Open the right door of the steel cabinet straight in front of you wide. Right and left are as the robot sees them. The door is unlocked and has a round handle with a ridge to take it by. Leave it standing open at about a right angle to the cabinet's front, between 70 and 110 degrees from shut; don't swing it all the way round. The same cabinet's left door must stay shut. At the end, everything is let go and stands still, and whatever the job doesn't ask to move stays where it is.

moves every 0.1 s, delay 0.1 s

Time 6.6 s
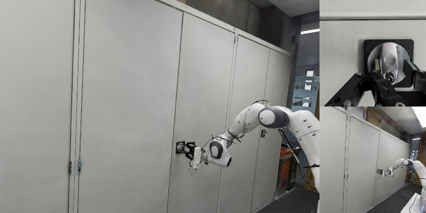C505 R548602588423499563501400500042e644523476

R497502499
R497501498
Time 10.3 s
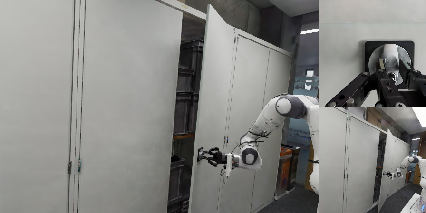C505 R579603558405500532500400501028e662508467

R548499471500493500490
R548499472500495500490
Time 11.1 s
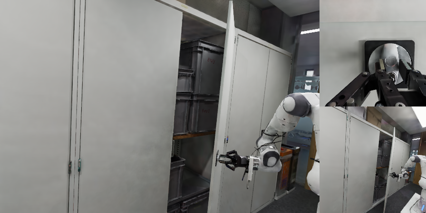C505 R605603544401500517500400501028e672504464

R548499482501499500490
R549499483501498500490
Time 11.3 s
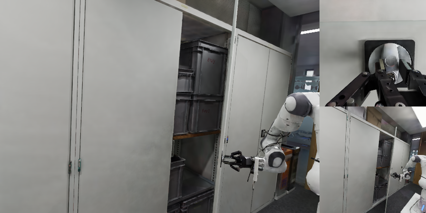C505 R612603541401501516500400502028e674504463

R550499484501498501490
R547499486502498501490
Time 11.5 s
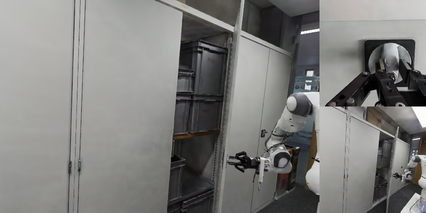C505 R619603539401501514499400502028e677503463

R548499488502498501490
R549499489502498501490
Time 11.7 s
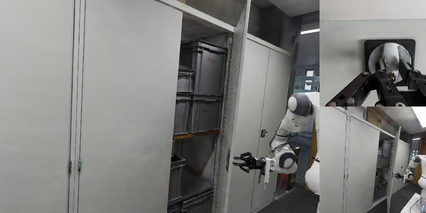C505 R626603537401501512499400502028e679503463

R546499490502497501490
R546499492502496502490
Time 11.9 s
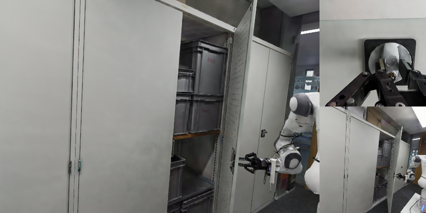C505 R633603536401502512499400502028e681503463

R547499493502496502490
R544499494502496502490
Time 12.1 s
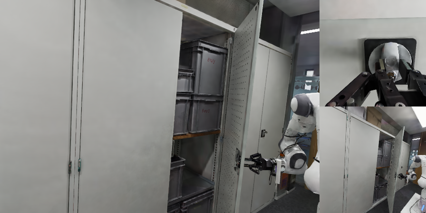C505 R638602535401502511498400502028e683504463

R545499495502495502490
R547499497503495502490
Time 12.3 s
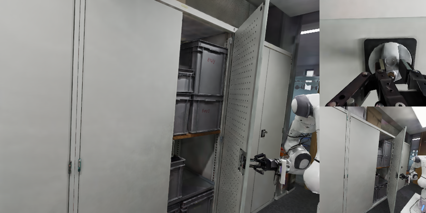C505 R646602534400502509498400503028e685505465

R545499497503495502490
R547499499503495502490
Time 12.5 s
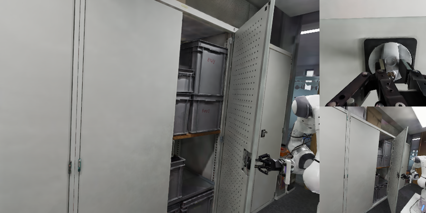C505 R653602533400502507498400503028e687506466

R549499500503495503490
R546499501503495503490
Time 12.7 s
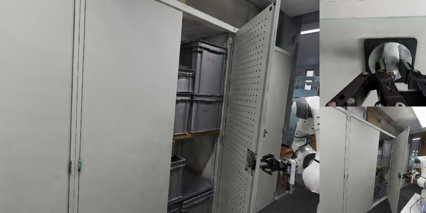C505 R659602533400503505497400503028e689507468

R548499503503495503490
R549499504503495503490
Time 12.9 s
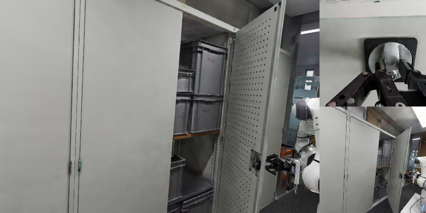C505 R664602533400503504497400503028e691509470

R547499505503495503490
R548499506503494503490
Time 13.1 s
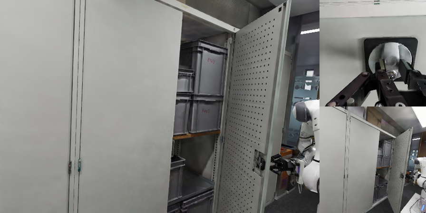C505 R673602534400503501497400503028e694512473

R550499508502494503490e527528522
R547499508502494503490e527528520
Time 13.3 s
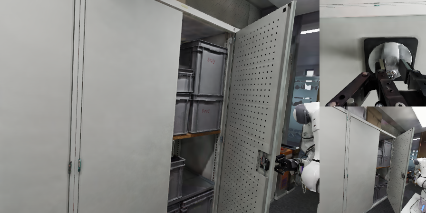C505 R677602535400503500497400502028e696514474

R549499510502494503490
R549500512502494503490
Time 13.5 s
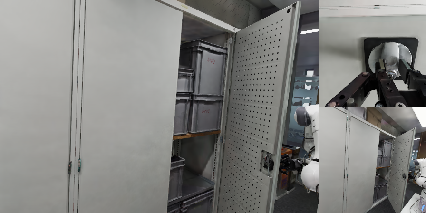C505 R686602536400503498497400502028e700517477

R546500512502494503490
R547500514501494504490
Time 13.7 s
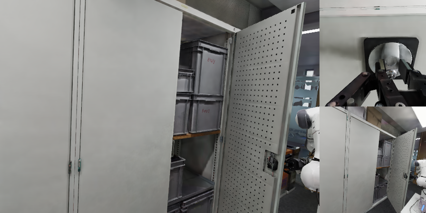C505 R693602538400503496497400502028e704521479

R547500515501494503490
R545500515501494503490
